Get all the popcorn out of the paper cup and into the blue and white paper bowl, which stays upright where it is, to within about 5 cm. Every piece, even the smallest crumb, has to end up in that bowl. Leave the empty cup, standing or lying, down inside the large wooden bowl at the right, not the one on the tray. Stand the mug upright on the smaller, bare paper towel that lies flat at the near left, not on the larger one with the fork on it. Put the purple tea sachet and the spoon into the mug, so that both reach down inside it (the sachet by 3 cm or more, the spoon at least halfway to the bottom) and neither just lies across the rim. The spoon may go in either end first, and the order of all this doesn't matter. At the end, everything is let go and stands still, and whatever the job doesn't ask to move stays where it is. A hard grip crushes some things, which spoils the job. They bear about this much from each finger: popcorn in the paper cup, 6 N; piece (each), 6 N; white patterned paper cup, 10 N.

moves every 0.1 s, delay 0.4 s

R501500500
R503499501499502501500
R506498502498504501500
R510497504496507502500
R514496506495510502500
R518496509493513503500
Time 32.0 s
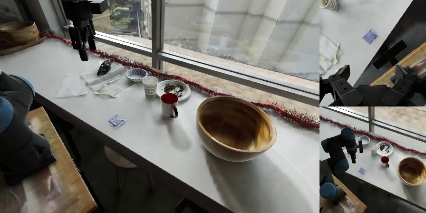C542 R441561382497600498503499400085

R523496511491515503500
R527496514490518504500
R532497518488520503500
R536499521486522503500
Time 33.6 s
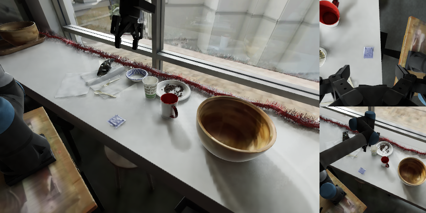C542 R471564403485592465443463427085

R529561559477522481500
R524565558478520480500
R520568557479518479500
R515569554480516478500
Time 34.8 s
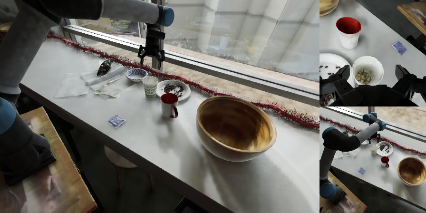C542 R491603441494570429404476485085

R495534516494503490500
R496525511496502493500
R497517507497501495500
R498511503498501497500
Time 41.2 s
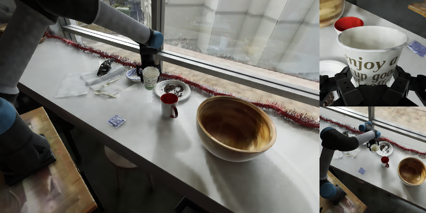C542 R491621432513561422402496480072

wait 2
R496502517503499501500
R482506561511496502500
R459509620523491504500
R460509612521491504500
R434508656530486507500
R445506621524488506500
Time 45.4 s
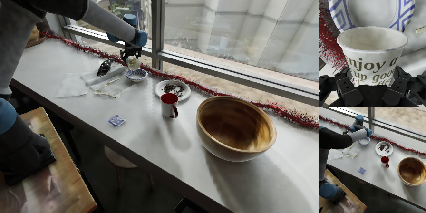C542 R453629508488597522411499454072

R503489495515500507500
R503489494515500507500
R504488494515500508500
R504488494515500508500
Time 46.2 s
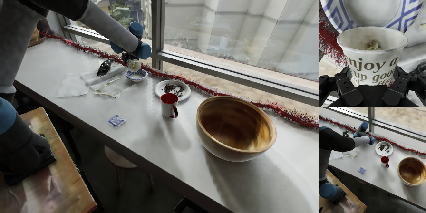C542 R454627506476585546411499454072

R506485489519501509500
R507485488520500510500
R508484486522500511500
R508485484523500512500
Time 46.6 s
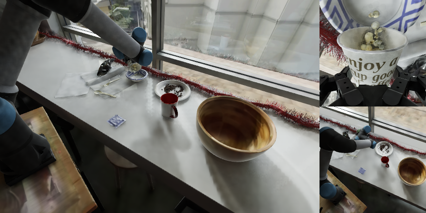C542 R455625504470577557411500454072

R507488487518500510500
R506490487517500509500
R506491488516500508500
R505492489514500507500
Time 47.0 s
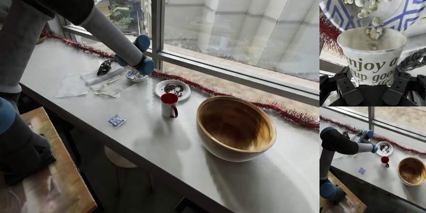C542 R457621502465564568411500454072

R505493489514500507500
R505494489513500507500
R505494489512500507500
R504496491509500506500
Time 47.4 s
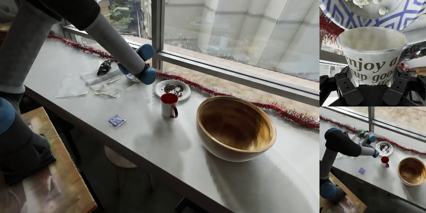C542 R458618499460550577411500454072

R503497494506500504500
R502499496504500502500
R501494497
R500489498
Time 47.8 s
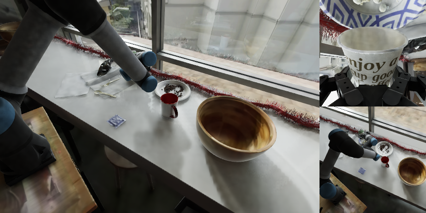C542 R459617497458539582411500454072

R500484499
R500479499
R500481499
R501485499
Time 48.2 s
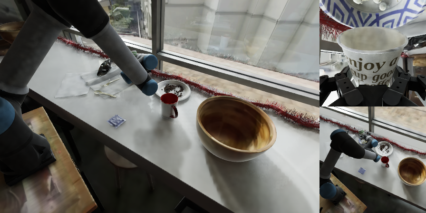C542 R460616496457535583411500454072

R501490499
R501493499
R500495499
R500495499
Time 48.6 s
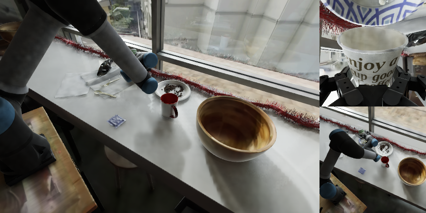C542 R460613496457534583411501454072

R500496499
R500497500
hold
hold
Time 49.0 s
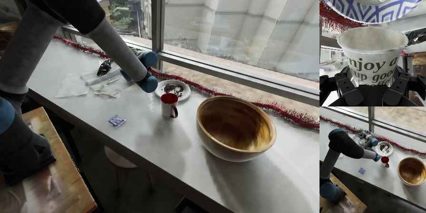C542 R460611495457534583411500454072

hold
hold
hold
R509501499499501500500
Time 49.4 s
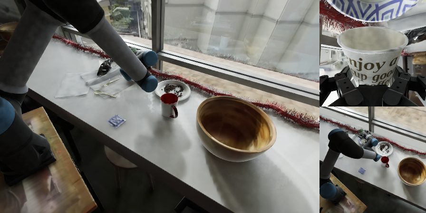C542 R460610495457534584411501454072

R533500493497505499500
R569498483493510497500
R611495467489516495500
R599495469490514496500
R629491450487518495500
R599493459490514496500
R630488434486519495500
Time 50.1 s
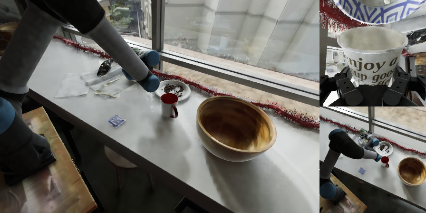C542 R467610494460536584410500457072

R601490445489515496500
R631483414484519495500
R601486430487515497500
R626478395483520497500
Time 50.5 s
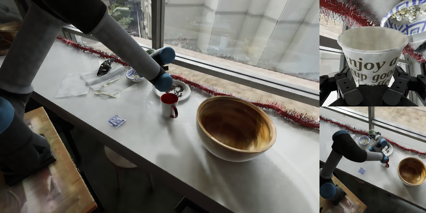C542 R494609484473545585405500470072

R596482415487515498500
R615474378482520498500
R586479402486515498500
R599470366482519499500
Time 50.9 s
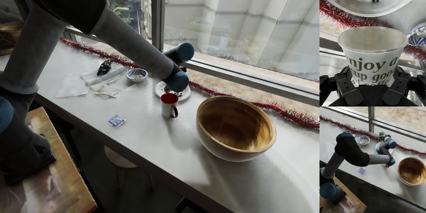C542 R522606467487556582401500484072

R573476394486514500500
R580468362483517501500
R558474393487513501500
R559467366484516502500
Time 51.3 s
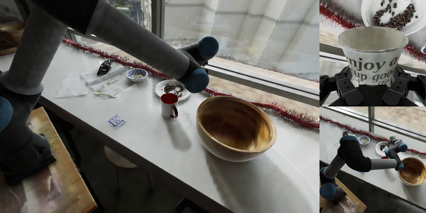C542 R547601443499566575400500498072

R542474397488512502500
R540469377486514503500
R534466370486514503500
R525472395489511503500
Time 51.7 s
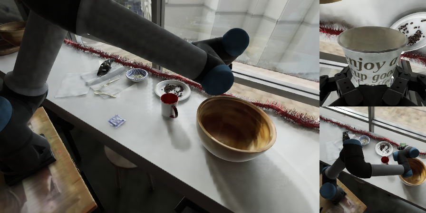C542 R565595414508575566401500512072

R519473400489510503500
R512478423492507502500
R507484447494505501500
R504490466496503501500
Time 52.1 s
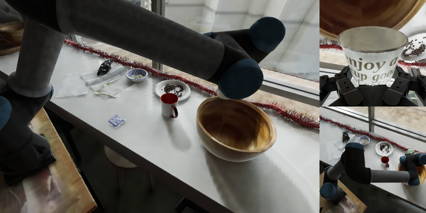C542 R575588386513582556403500523072

R502494482
R501496491
R500497495
R500498497
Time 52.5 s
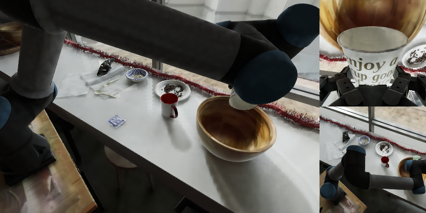C542 R578583366515586549404500530072

R500499498
hold
hold
hold
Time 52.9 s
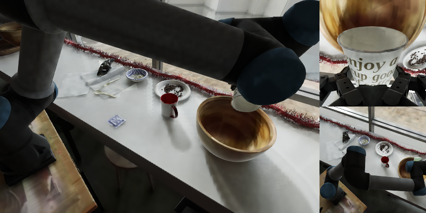C542 R579582363515587548405500531072

hold
R502518500498500501500
R506561497492500503500
R507617494484500505500
R505611495486500505500
R501646493481500507500
R498613496485500506500
R493626495483500506500
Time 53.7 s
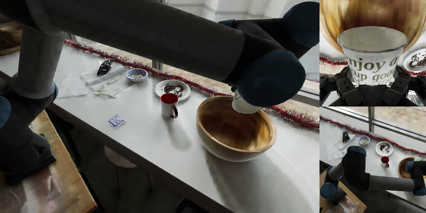C542 R579586362515588545405500531072

R490611496485500505500
R490585497489500504500
R492559499493500503500
R493536500496500502500
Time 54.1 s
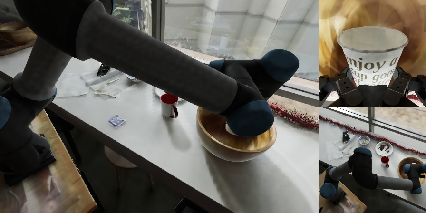C542 R581614360511594532405500531072

R495521501
R496514502
R497510502
R497508502
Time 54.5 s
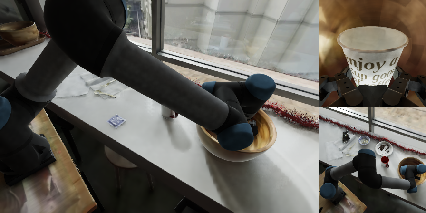C542 R579635359508597523405501531072

R498505502
R499503501
hold
hold
